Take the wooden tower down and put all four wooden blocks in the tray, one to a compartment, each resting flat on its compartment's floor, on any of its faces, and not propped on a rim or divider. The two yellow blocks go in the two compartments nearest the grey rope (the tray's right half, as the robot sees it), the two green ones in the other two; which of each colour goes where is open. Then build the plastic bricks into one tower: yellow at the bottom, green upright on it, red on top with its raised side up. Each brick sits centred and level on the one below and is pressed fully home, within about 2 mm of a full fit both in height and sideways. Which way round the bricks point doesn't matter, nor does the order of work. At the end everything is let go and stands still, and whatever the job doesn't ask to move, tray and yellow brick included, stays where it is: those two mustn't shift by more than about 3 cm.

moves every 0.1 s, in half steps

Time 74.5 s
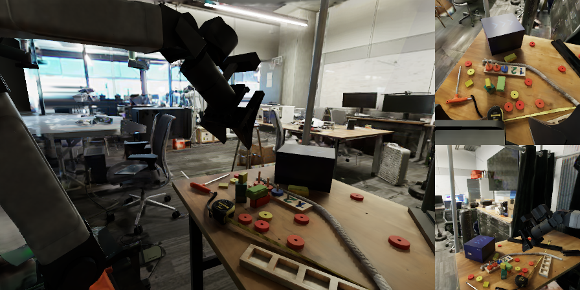C513 R512526371555567550567500426075

R500502512500498502461
R503506525498496502461
R509516550495490505477
R510536572491484509500
R508540562491486509507
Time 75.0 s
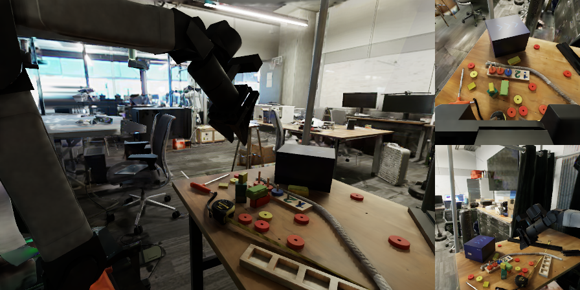C513 R514527378552568551570500429037

R504548561489486509500
R505546565491484509500
R506546570491482507500
R505562565489480509500
R502564561489480509500
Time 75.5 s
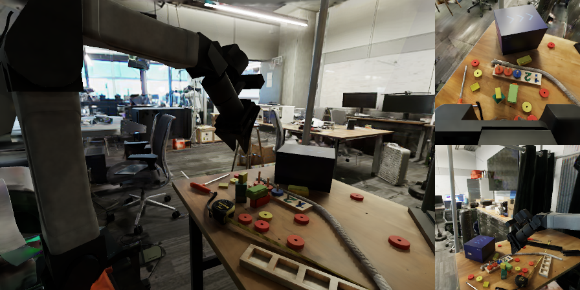C513 R517535389545573552575500434036

R500560557489480509500
R498548544491484507500
R497542534493486505500
R496538530493488505500
R494540527493488505500
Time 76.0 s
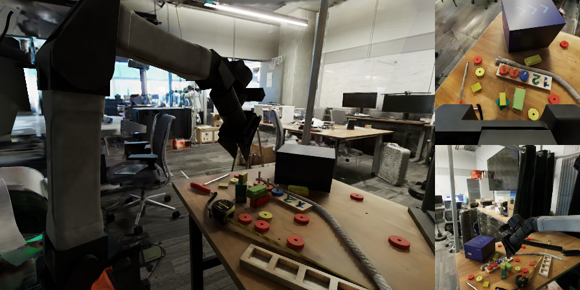C513 R518542395540576551579500439036

R494540525493488505500
R493538521493488505500
R493536521493490505500
R493530519495490505500
R494530517495490505500
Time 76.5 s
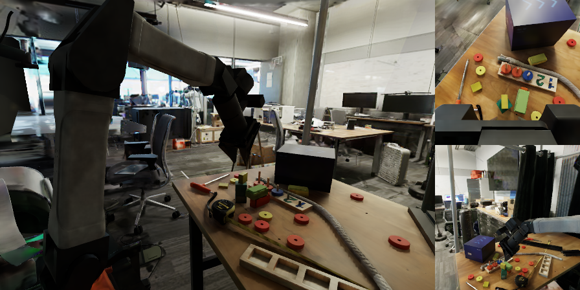C513 R518546397538577551581500441036

R494530515495492505500
R494530515493492505500
R494528513495492503500
R492524511495494503500
R491522509495494503500
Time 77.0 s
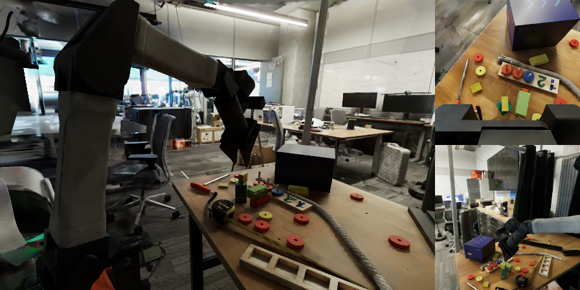C513 R519547398537578551581500442036

R489524507495494505500
R489522507495494505500
R489522507495494505500
R491520507495494503500
R494514503495496503500
R496508501
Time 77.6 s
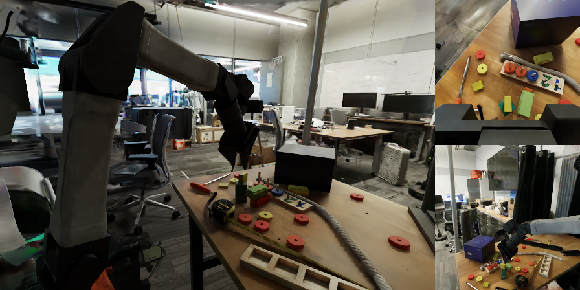C513 R517550399534579550583500444036

hold
hold
R502496500
hold
hold
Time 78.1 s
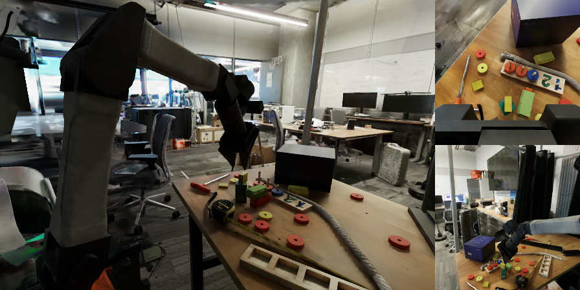C513 R517550399534580550583500444036

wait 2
R512508514505500497500
R520512527507498495500
R522516529507498495500
R514526518
R510524514
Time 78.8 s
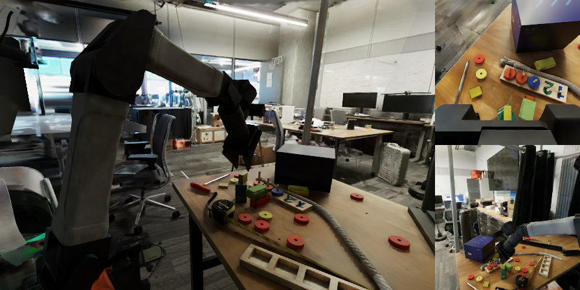C513 R521552404536577553583500445036

R507522509498500500500
R504524503
R502526500
R502520500498500502500
R502522500496500501500
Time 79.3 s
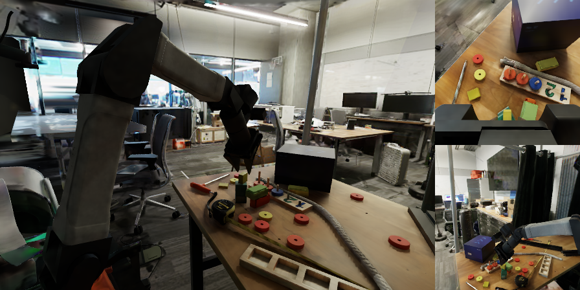C513 R522555405535578552583500445036

R500528498495500503500
R500520498
R500512498
R500506498
R500506498
R500506498
R500506498
R500506498
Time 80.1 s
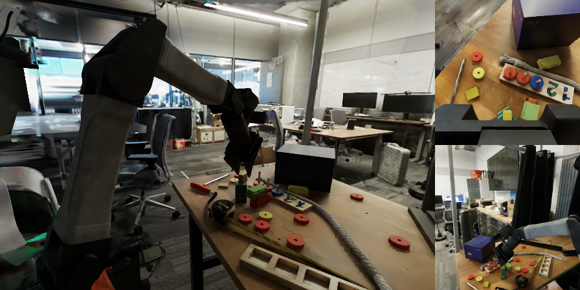C513 R522558405534579551583500445036

R498506498
R499508496
R497508495
R497508495
R497508495
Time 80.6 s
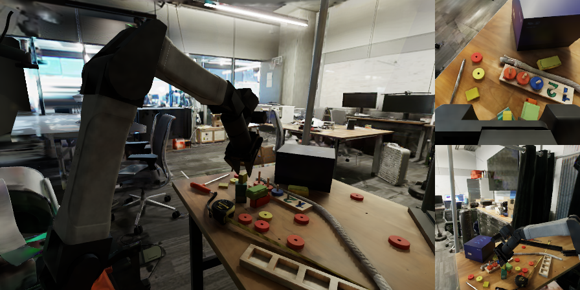C513 R522558405534578552583500445036

R497508495
R499506496
R498504498
hold
hold
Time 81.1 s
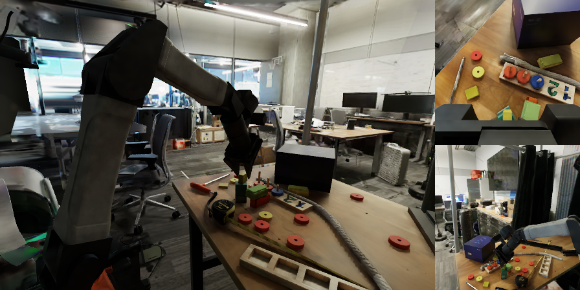C513 R521559405534579551583500445036

R500498500500500500464
R500500500500500500464
R500500500500500500479
R500500500500500500488
R500500500500500500488
R500498500500500500488
R500498500
R500500500
R500474500505500497490
R500448500509500491490
R500438500512500490490
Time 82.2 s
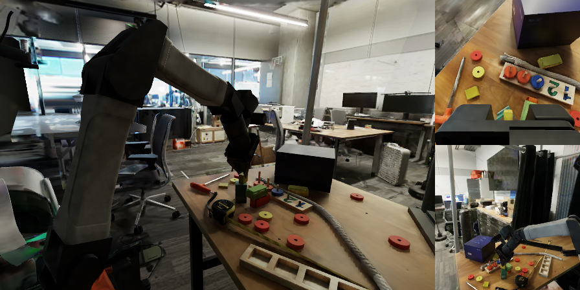C513 R521558405534579551583500445013

R498430498514500488490
R504434486512508490490
R510448475509514493490
R519464450507528495490
R524474429506540497490
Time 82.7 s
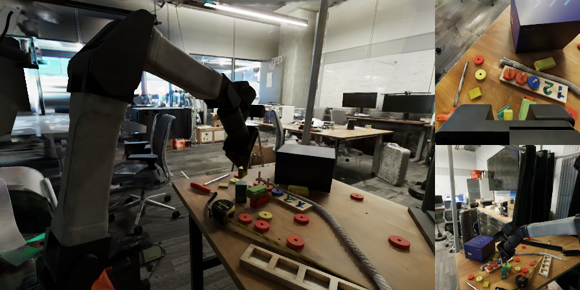C513 R521553402537576553582500442013

R537476410506552497490
R546474403507560495490
R546476403507562495490
R544480403507564495490
R542484401507564495490
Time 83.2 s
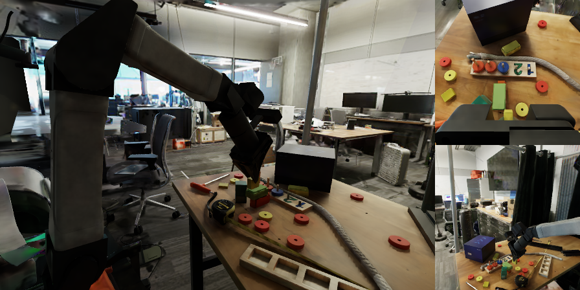C513 R527555385551577538559500419013

R542484401507564495490
R542484401507564495490
R540486401509562493490
R538488400507562493490
R536490400507562493490
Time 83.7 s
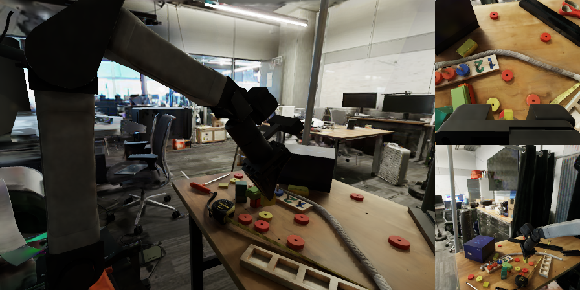C513 R533558367560578518528501404013

R528482431507546491490
R526484431507546491490
R529484425507550491490
R533490406507558491490
R536494400505562491490
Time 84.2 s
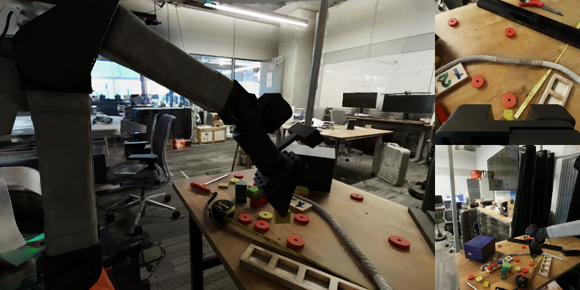C513 R538561352563578501499502400013

R524488429505546491490
R526488431505546491490
R525496425505548493490
R521496434503542492490
R519504434501542494490
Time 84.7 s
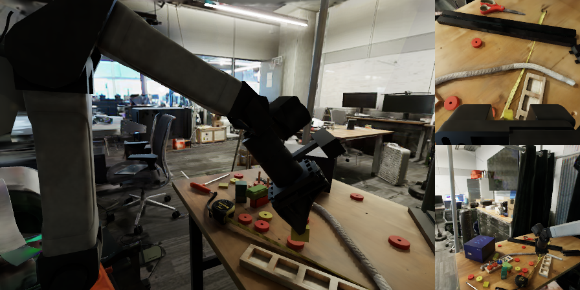C513 R542561340563576487474504403013

R519510440501538496490
R519514434500540498490
R515510448500532498490
R512508459500526498490
R511508465500524498490
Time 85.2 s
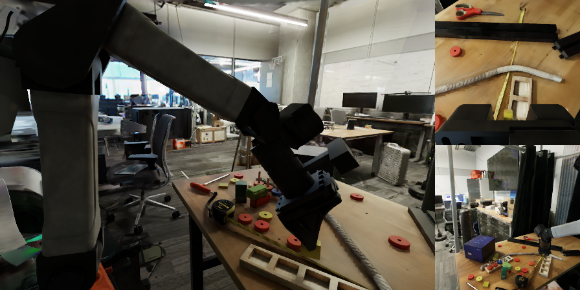C513 R544564333560577477460505409013

R511510463500524498490
R511510465500522498490
R510506469498520498490
R508504473498518498490
R508506475498516498490
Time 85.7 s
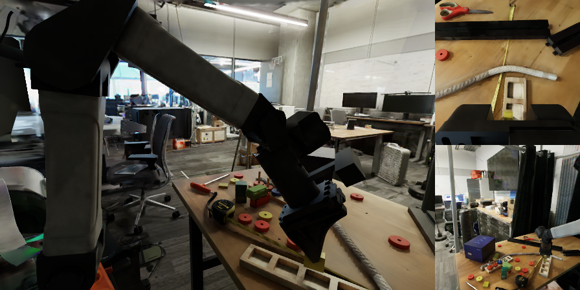C513 R545567329557578473453504412013

R507506477498514500490
R507506477498512500490
R507502481498512498490
R508496483499510496490
R508494485499510496490
R506494485499510496490
R508494485499510496490
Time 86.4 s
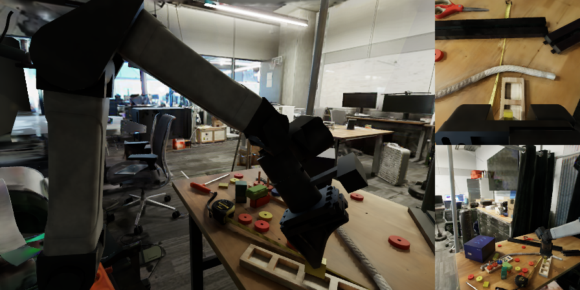C513 R545569328555578471451503413013

R508494485499508496490
R506496487500508498490
R505496491
R505496497
R504494501
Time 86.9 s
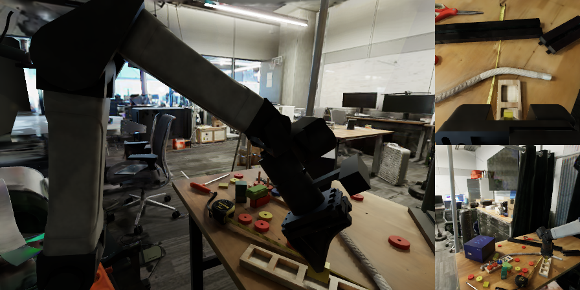C513 R545569326555578469447503415013

R504494503
R504494503
R504494503
R506494503
R504494503
R502496502
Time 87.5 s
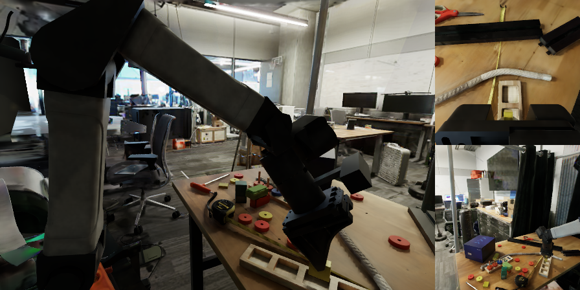C513 R546568326555578469447503415013

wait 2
R498502500498498500490
R496504497498498502490
R496512497497498504490
R494518497497500506490
R494522497497500508490
R494522497497500508490
R496514497
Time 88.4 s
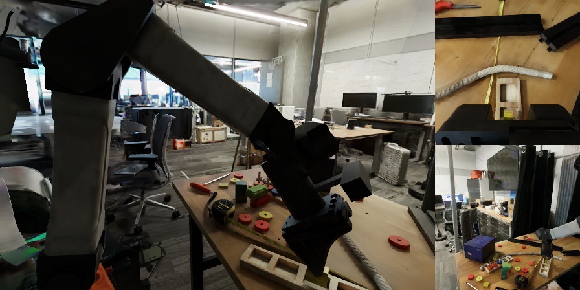C513 R545571326552579468447500415013

R500510498
R500508498
R500508498
R500506498
R500504498
R500504498
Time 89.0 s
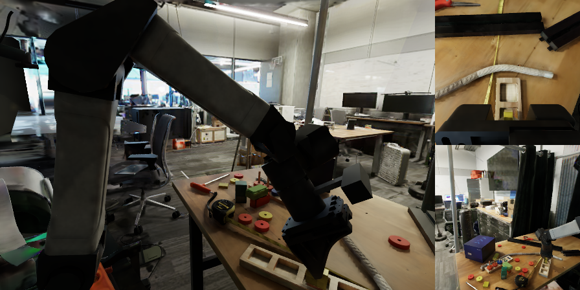C513 R545572326552579468447500415013

R498504498
R498506498
R496506497
R496506497
R496504497
R494504497
R496504497
R496504499
R496504499
R496504499
R496504499
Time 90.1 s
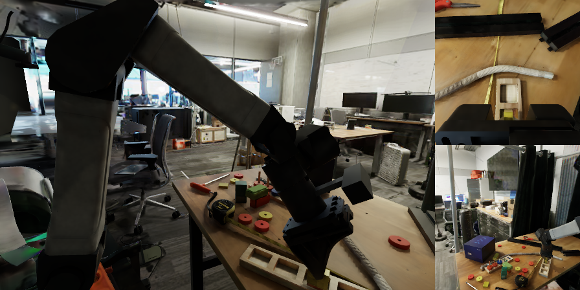C513 R545572326552579468447500415013

R496504499
hold
hold
hold
hold
R500500500500498502539
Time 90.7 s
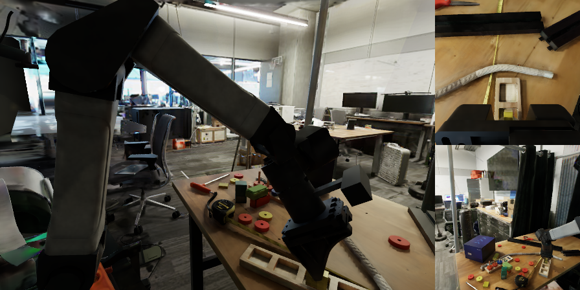C513 R545573326551579467447500415015

R500500500500498502539
R500500500500498502533
R500498500500500500512
hold
hold
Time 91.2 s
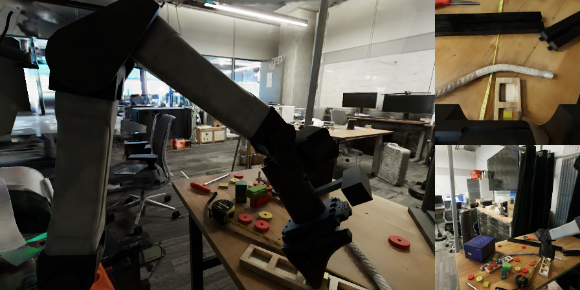C513 R545573326551579467447499415051

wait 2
R504474503503500492500
R506450503504502484500
R508440503506500483500
R508432503507502479500
R499442518506498485500
R492454531503494490500
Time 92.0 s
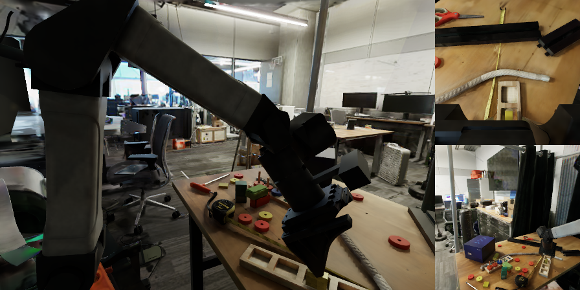C513 R545567326555577469447503415051

R482458556503490492500
R478450582503484490500
R482444586506484489500
R486438587508486487500
R490436587508488485500
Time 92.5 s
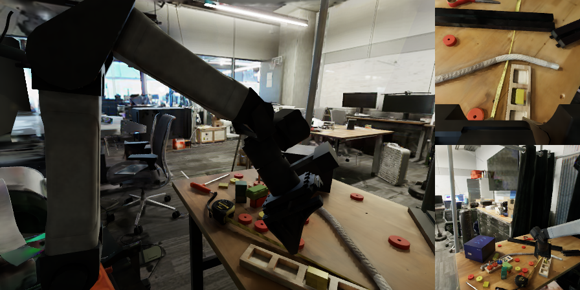C513 R538565338555579473458499409051

R487436595510488485500
R494444572510492483500
R494446572510492485500
R487450577508492487500
R483446595510488487500
